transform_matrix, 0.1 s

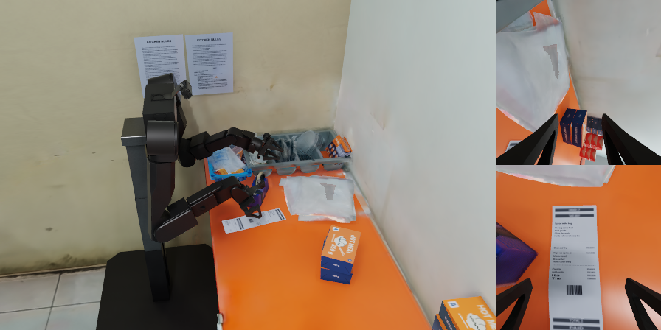R 345 -144 73, 55 11 -83, 18 -98 0, 99. L 490 81 190, 87 -41 -26, 24 -12 96, 44. Camera 120 -1542 1262, 11 82 -56, 99 -14 0
right matrix: 0.816 0.183 0.548 0.345 0.149 -0.983 0.106 -0.144 0.558 -0.005 -0.830 0.073; gripper: 0.099
left matrix: 0.429 0.236 0.872 0.490 0.903 -0.118 -0.413 0.081 0.006 0.964 -0.264 0.190; gripper: 0.044

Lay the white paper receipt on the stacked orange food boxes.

right matrix: 0.828 0.200 0.524 0.336 0.168 -0.980 0.108 -0.143 0.535 -0.001 -0.845 0.063; gripper: 0.100
left matrix: 0.422 0.229 0.877 0.491 0.907 -0.109 -0.408 0.082 0.002 0.967 -0.254 0.196; gripper: 0.046
